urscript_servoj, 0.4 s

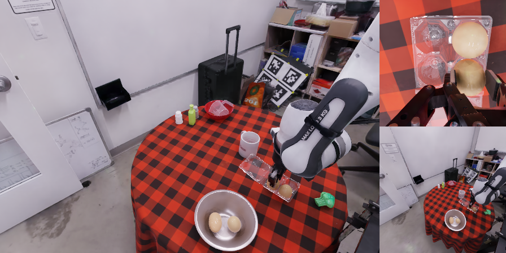R joints -2 33 -3 -139 9 173 -16, 462 -50 62, 1 0 -100, -4 100 0, 42. Camera 313 486 719, 59 -50 -63, -67 -74 -4
servoj([-0.0417, 0.5837, -0.0462, -2.4316, 0.1648, 3.0271, -0.2855])
rq_move(135)

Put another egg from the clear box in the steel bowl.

servoj([0.1231, 0.3050, -0.1297, -2.5408, 0.0988, 2.8429, -0.1921])
rq_move(250)
